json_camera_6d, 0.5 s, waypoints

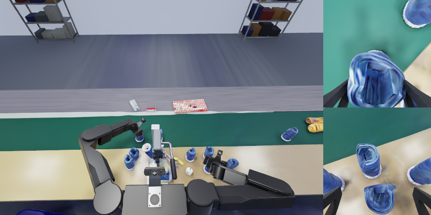R 367 361 1039, 26 -9 96, 93 29 -23, 95. L -193 206 1255, 20 49 85, 65 59 -49, 68. Camera 1227, 0 -64 -77
{"right": {"position": [0.367, 0.361, 1.039], "rotation": [0.261, -0.953, -0.155, 0.930, 0.292, -0.226], "gripper": 0.095}, "left": {"position": [-0.193, 0.206, 1.255], "rotation": [0.738, -0.645, 0.199, 0.646, 0.588, -0.487], "gripper": 0.068}}

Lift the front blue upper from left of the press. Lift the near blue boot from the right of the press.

{"right": {"position": [0.367, 0.363, 1.040], "rotation": [0.260, -0.953, -0.156, 0.931, 0.290, -0.223], "gripper": 0.097}, "left": {"position": [-0.189, 0.213, 1.259], "rotation": [0.750, -0.632, 0.196, 0.632, 0.596, -0.495], "gripper": 0.028}}
